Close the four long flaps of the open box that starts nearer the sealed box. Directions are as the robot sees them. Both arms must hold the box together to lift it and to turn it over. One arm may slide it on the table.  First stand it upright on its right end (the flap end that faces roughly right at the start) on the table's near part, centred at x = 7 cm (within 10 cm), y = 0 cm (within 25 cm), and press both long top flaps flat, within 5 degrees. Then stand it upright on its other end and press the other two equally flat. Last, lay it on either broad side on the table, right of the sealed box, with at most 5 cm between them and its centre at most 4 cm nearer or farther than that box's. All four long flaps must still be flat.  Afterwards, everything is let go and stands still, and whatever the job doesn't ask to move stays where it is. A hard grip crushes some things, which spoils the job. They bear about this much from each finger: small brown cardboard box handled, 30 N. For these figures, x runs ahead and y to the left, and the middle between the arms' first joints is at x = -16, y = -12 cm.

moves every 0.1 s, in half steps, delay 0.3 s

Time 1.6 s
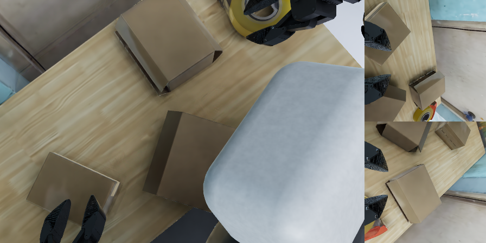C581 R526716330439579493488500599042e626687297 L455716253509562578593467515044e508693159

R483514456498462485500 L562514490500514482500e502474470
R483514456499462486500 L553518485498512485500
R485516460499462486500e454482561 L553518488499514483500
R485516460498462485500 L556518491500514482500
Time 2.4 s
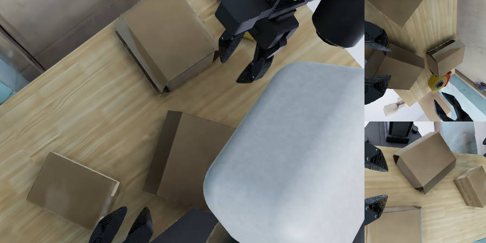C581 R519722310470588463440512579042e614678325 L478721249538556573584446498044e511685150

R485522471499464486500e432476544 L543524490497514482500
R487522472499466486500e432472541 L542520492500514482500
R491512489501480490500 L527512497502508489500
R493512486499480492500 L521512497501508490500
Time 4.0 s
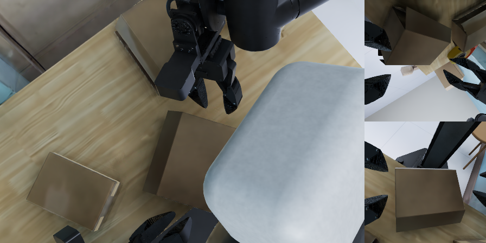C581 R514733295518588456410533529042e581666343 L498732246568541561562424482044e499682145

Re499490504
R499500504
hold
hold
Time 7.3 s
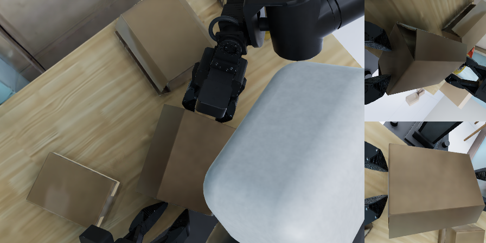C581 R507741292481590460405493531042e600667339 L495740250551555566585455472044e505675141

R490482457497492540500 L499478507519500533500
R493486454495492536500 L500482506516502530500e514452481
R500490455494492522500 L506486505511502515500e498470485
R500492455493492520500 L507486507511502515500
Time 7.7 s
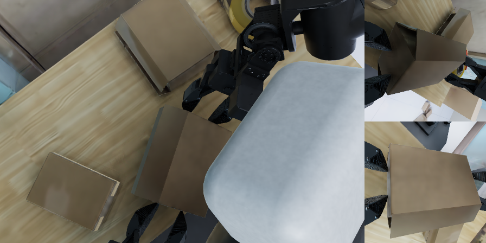C581 R504738292457582463411466529042e612662336 L491737249535560572593482469044e511665136

R492488458495490527500 L501486511514502523500
R496490456494490524500 L505486510514502520500
R496490456496492526500 L505484510514502520500
R493488457496490531500 L502484510514502526500e498474490
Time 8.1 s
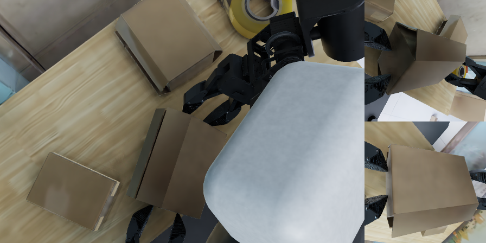C581 R502737291443573463418449527042e618660334 L489737248525561575595500468044e513658133

R499490456494490522500 L508486509511502515500e490480491
R506492457492492506500 L513486509507504504500
R503488460493494502500 L511484512506502500500
R503486460493494502500 L509484514506502500500
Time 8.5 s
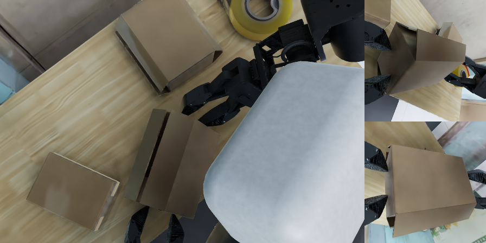C581 R499737290431562464428434523042e621659333 L487737248515560579593518469044e515654132

R502486462493494502500 L508484515506502500500
R500486460492494503500 L508484515506502500500
R500486460492494503500 L508482515506502500500
R500486460493494502500 L509482514506502500500
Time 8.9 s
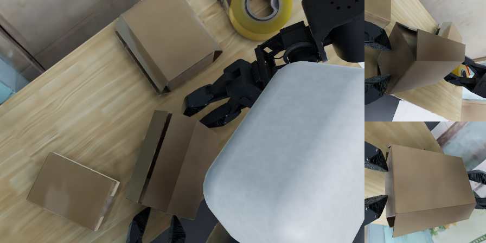C581 R500737290431562463429434523042e621659333 L488737248514560579593519469044e514653132

R500484460493492502500 L509484514506502500500
R500484460492494503500 L508484515506502500500
R500484460493494505500 L508484515506502500500
R500484460493492505500 L508484515506502500500
R502484459493492502500 L509484514506502500500
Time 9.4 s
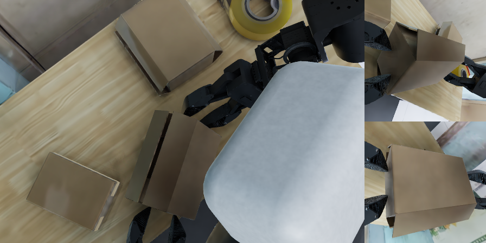C581 R500738290431562463429434523042e621659333 L488737248514560579593518469044e514653132

R500484460493494502500 L509482514506502500500
R500484460492494503500 L507482514507502501500
R500484460492494503500 L507482514507502501500
R500484460492492503500 L507484514506502500500
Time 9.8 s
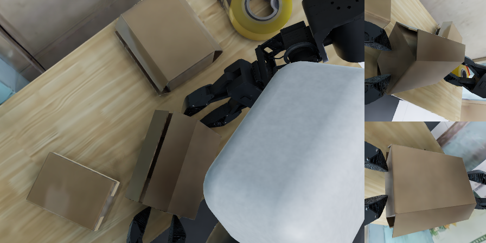C581 R500738290431562463429434523042e622659333 L488737248515560579593518469044e514653132

R500484460493492502500 L507484514
R500484460493494502500 L507484514
R498484460493494505500 L507482514506502500500
R498484460493494505500 L507482514506502500500
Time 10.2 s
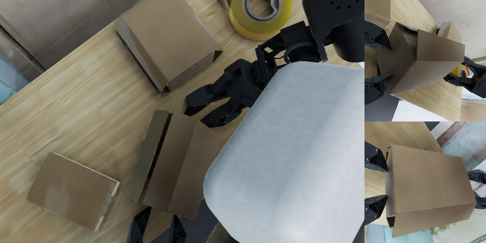C581 R500738290431562463429434523042e622659333 L488737248515560579593518469044e514653132

R500484460492492503500 L507482514506502500500
R500484460493492502500 L507484514506502500500
R498484460495494503500 L507482514506502500500
R498482460493494505500 L507482514507502501500
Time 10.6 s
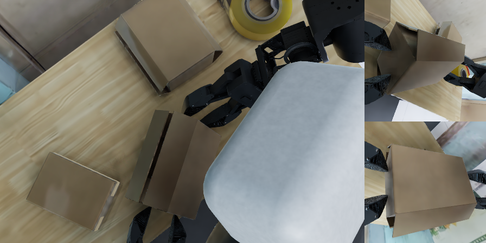C581 R500738290431562463429434523042e622659333 L488737248515560579593518469044e514653132

R499484459492494503500 L507484514507502501500
R500484460492492503500 L507484514
R500484460492492503500 L507484514
R500484460493494502500 L507482514
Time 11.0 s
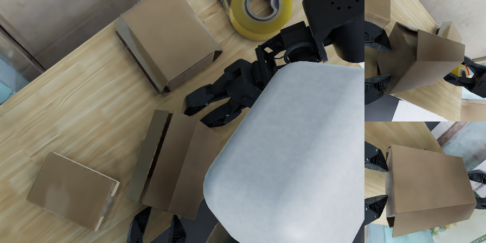C581 R500738290431562464429434523042e622659333 L488737248514560579593519469044e514653132

R498484460495494503500 L507482514
R498484460493494505500 L507482514
R500484460492494503500 L507482514
R500484460492492503500 L507482514
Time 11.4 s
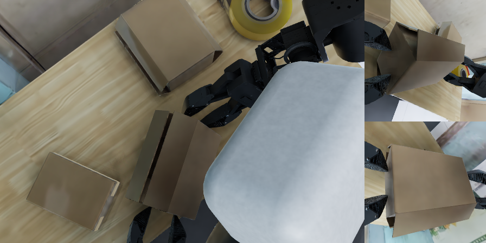C581 R500738290431562463429434523042e622659333 L488737248514560579593519469044e514653132

R500484460493492502500 L507482514
R499484462495494503500 L507482514
R498484460493494505500 L507482514
R498484460492494503500 L507482514
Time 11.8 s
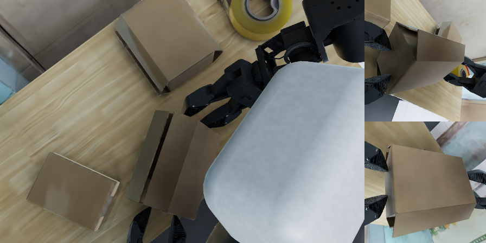C581 R500738290431562463429434523042e622659333 L488737248515560579593519469044e514653132

R500484460493494502500 L507482514
R500484460493492502500 L507482514
R499484462493492505500 L507482514
R499484462493492505500 L507482514
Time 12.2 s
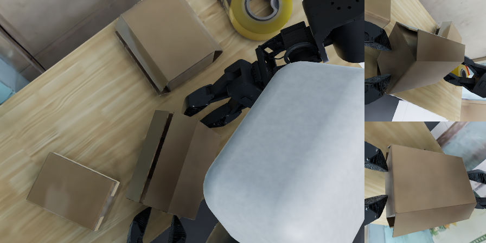C581 R500738290431562463429434523042e622659333 L488737248515560579593519469044e514653132

R499484462493494502500 L507482514
R499484462493494502500 L507482514
R498484460493494505500 L507482514
R498484460493494505500 L507482514
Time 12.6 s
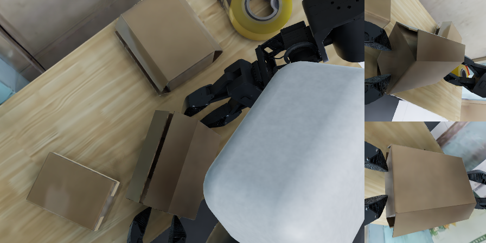C581 R500738290431562463429434523042e622659333 L488737248515560579593519469044e514653132

R500484460492494503500 L507484514
R500484460493494502500 L507484514
R500484460493492502500 L507482514
R495484461495492514500 L504482514509502511500
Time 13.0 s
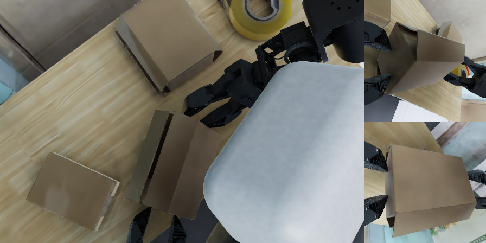C581 R500738290431562463429434523042e622659332 L488737248514560579593519469044e514653132

R490484460496490529500 L498482514513502522500
R493496457496488534500 L501492508516502530500
R494502455498488538500 L501498508518502534500
R494520455498488538500 L502514507518502534500e496512502
R494534455499486537500 L503528508518502534500e488526505
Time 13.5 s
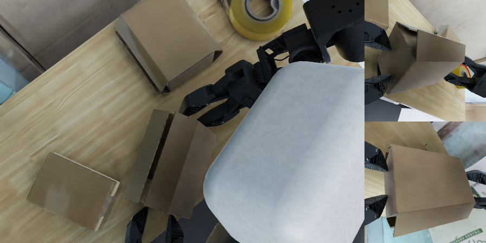C581 R498737290424553464438425520042e622660332 L486737248507558581590531470044e515652132

R495544461501488533500 L503536508515504529500
R497546468502490528500 L503540505513504525500
R498542475498492514500 L503536505508504515500
R502538480496496502500 L506534505
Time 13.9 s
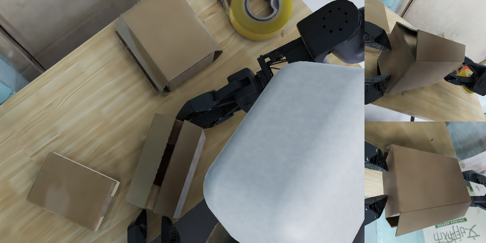C581 R496742289414533462460409513042e618667330 L483743247493550586579556474044e515654133

R503520497500498500500 L500518497501500501500
R505510512501500499500 L493508486
R505498515498500490500 L493502483497500495500e480488490
R504488517495502482500e516480506 L492504482494500489500e478486489
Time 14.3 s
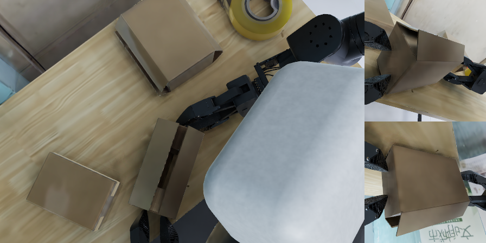C581 R495750289412526460468406511042e614674328 L483751247490546588573563475044e513660134

R499466507491500474500e519472509 L499500492492500482500
R499456501487500467500 L498498496490500475500
R497442497487500467500 L497496500490500472500
R496436499489498467500 L496498499488500474500
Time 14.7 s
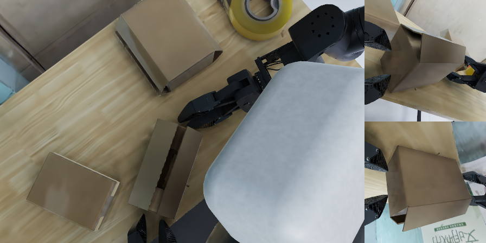C581 R497750291415534459457411514042e615671330 L482752244493549587577558474044e510659133

R496432499488498468500 L497496500490500475500
R494430500488500468500 L497496500490500475500
R494434498489498467500 L497498500488500474500
R493434493488498468500 L496496502488500474500
